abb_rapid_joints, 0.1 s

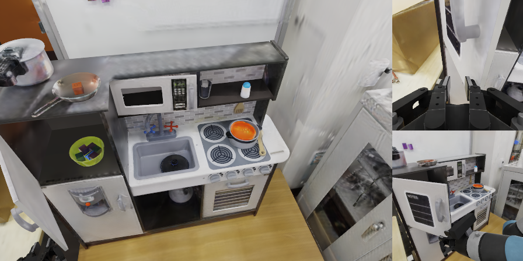R joints -152 -72 135 -213 -108 10, 471 315 145, 88 11 -47, 12 -99 0, 24. Camera 160 -1 815, 67 -17 -72, -24 -97 1
MoveAbsJ [-151.9,-72.1,134.7,-213.0,-108.4,10.1], vmax, fine, tool0;
g_MoveTo 24.0;

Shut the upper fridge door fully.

MoveAbsJ [-159.7,-72.8,135.5,-213.7,-104.4,7.8], vmax, fine, tool0;
g_MoveTo 24.2;
